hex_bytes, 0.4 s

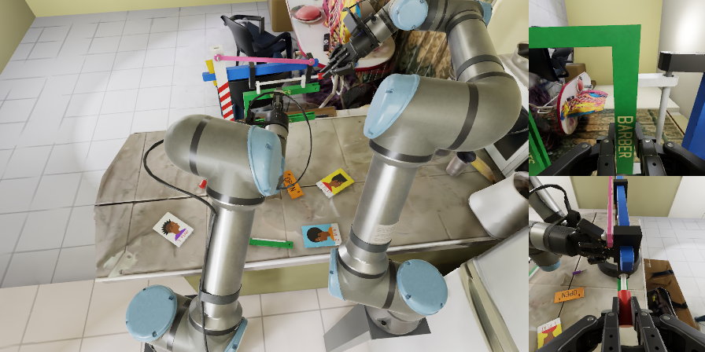R 182 642 832, -72 68 -12, -17 0 99, 18. L 31 694 799, 8 0 100, 0 -100 0, 25. Camera 945, -2 83 56, 100 3 0

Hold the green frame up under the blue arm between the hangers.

846803849800800800FFF8008047FF800800800FF2
